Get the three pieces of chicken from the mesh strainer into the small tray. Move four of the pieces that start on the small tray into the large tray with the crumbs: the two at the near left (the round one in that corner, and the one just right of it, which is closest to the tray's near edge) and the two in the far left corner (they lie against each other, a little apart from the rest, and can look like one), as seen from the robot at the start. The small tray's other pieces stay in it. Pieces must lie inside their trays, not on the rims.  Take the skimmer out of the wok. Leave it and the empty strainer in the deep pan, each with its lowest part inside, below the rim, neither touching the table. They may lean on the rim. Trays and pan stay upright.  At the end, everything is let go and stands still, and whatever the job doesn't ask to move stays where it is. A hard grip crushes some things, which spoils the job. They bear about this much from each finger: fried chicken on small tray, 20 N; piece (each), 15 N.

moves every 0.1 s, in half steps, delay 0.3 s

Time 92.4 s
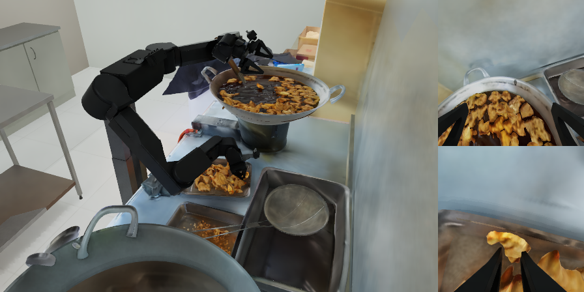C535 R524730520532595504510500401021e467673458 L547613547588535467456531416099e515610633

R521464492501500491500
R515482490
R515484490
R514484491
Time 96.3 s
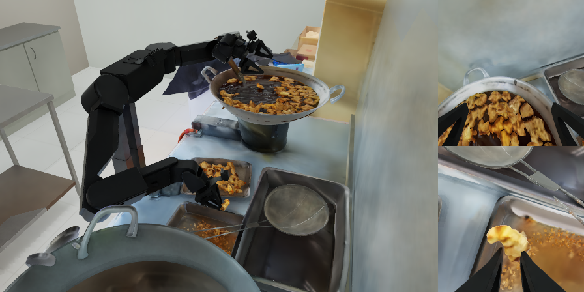C535 R498706448558579483491486401020e414654410 L547613547588535467456531416099e515610633

R443564440497514516500
R445580446498514518500
R451588450495514515500e471528509
R458582469497512514500e479534512
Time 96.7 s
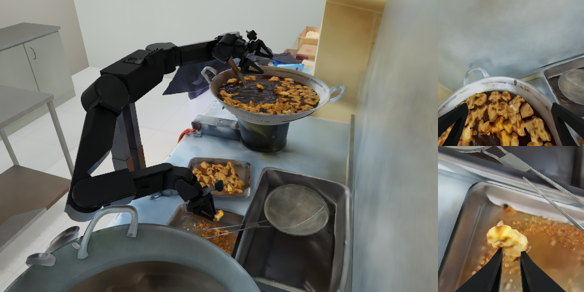C535 R492710437555581478485483403020e407651408 L547613547588535467456531416099e515610633

R464580484501508513500
R477576500503504507500
R474564505504504509514
R470552511504504511512
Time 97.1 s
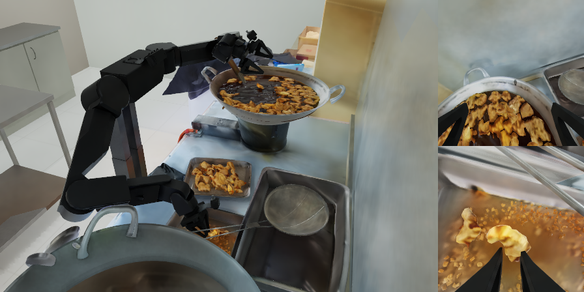C535 R489719427551581470479478405020e404653409 L547613547588535467456531416099e515610633

R475536514504502509508
R476536516504500509500
R476536516505500509500
R476534516505500509500
